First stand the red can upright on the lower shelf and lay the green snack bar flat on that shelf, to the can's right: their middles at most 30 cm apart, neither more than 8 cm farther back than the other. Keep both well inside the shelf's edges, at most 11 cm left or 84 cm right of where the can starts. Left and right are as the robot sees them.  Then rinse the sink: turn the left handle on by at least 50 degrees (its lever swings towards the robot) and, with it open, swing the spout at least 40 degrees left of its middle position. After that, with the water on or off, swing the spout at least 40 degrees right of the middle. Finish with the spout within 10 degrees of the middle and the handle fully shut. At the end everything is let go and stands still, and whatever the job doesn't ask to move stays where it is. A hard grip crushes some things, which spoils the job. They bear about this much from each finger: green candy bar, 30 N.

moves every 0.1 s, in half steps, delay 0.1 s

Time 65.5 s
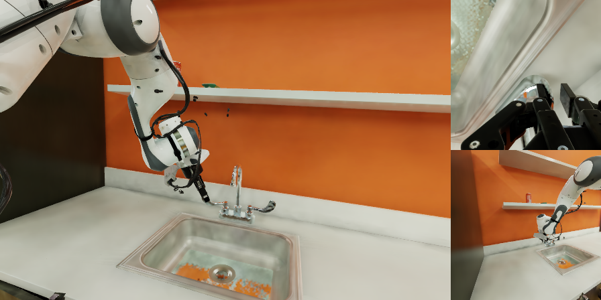C510 R487589464541589520473490596024e443467355

R497504535504532502500
R499504531503530500500
R501504527503526500500
R501502524503522500500
R500502523503520500500
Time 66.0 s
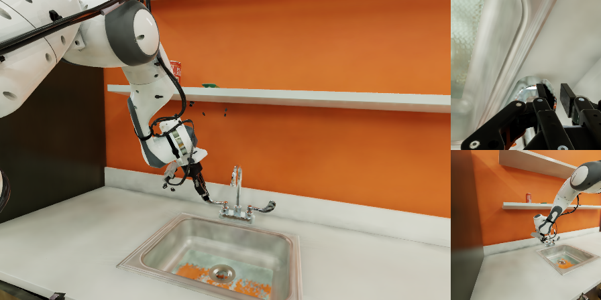C510 R487589468542589516488488599024e442470358

R500502520501518502500
R500500516500516500500
R499500511500512500500
R497500510500510500500
R496500508500508500500
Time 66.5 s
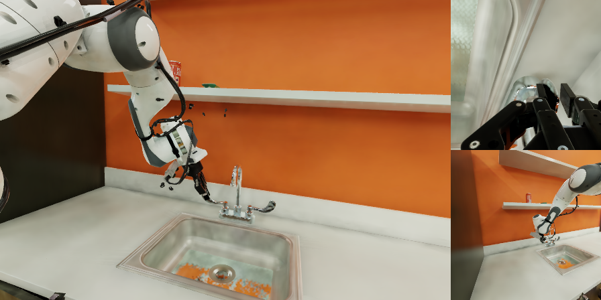C510 R487589469543589515493487599024e441472360

R498500507500508500500
R497500505500506500500
R497500505
R495500504
R497500502
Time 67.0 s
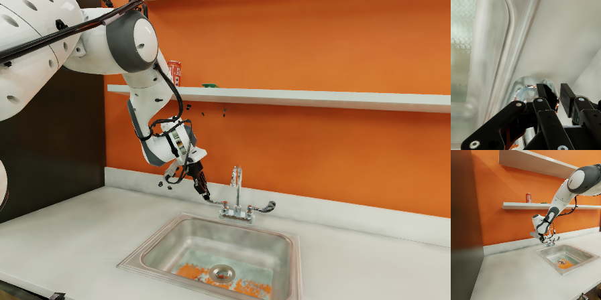C510 R487589470543589513496487599024e440473361

hold
hold
hold
R495498497500496500536
R491496492499492498536
R487492490497488500533
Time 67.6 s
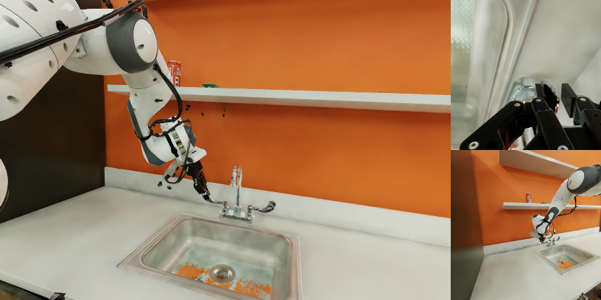C510 R487589471543589513497487599031e440473361

R486488485497486500524
R470474485497486500514
R456460486497488500500
R437438478499488498527
R426422467496488498527
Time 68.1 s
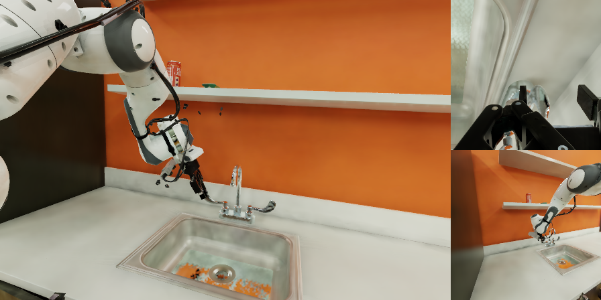C510 R482587472543589515493487599061e438471360

R443404430492484493525
R465390400489478489515
R488382372488472484505
R504376352486468483500
R508376341487466480500
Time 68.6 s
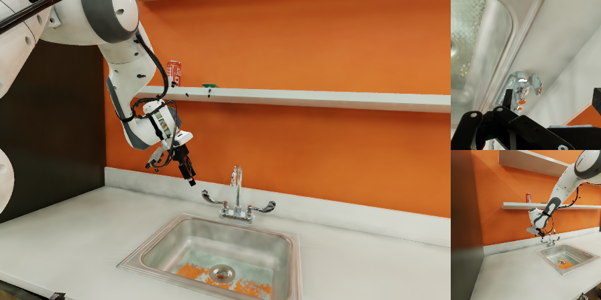C510 R473572467545588517484489598087e433460350

R508376336487464480500
R507386344490466480500
R506396353491466482500
R503420378493472485500
R503440401493476488500
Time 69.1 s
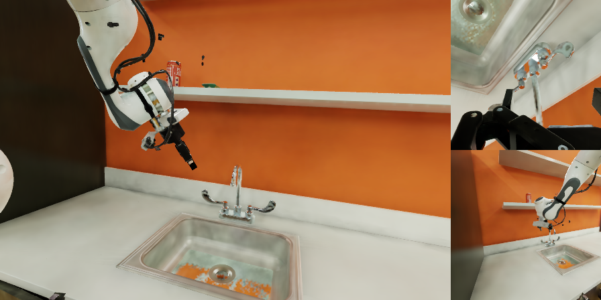C510 R475551447551584521468496595087e430445329

R503466429495482491500
R505484451497486492500
R506494465498488494500
R506498475498488494500
R507496479499490496500
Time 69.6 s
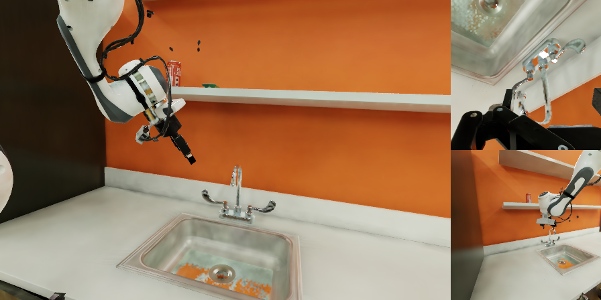C510 R474546439552583522463499593087e428441318

R508494481499490496500
R506494482499492496500
R502494486500494497500
R498496491
R495498497
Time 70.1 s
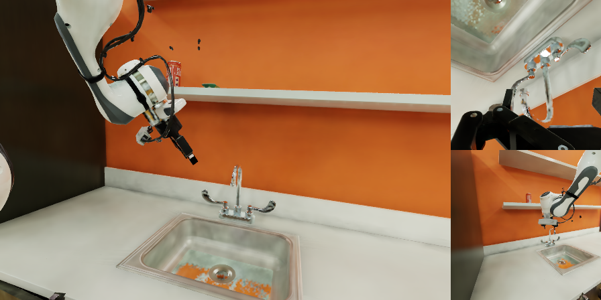C510 R476545436553582523459500591087e428440316

R496500501
R498500504
R501502504
R502502503
R504502505
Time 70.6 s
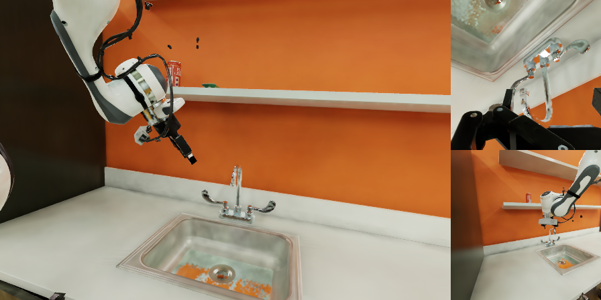C510 R475545436552582524458500591087e428440315

R501502504
R501502504
R499502506
R501502504
R501502504
R501502504
R501502504
R501502504
R501500504
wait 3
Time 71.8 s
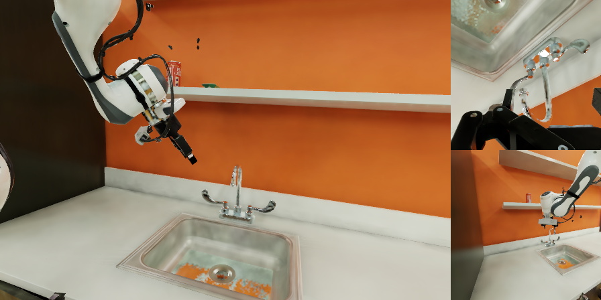C510 R475545436552582524459500591087e428440315

hold
hold
hold
hold
hold
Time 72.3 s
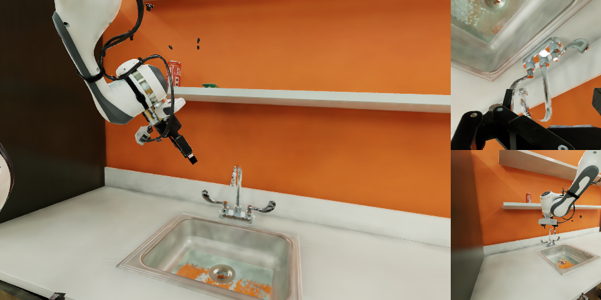C510 R475545436553582524459500591087e428440315

done
